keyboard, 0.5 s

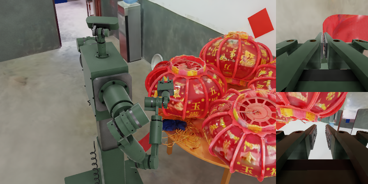R 175 846 1382, 10 18 98, -99 15 7, 20. L -157 1623 1591, 21 97 13, 89 -25 39, 1. Base. Head 62 60. Camera 1298, 0 56 83, 100 0 0

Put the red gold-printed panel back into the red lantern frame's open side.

R> x1 L> x1 B 1 -6 2.8
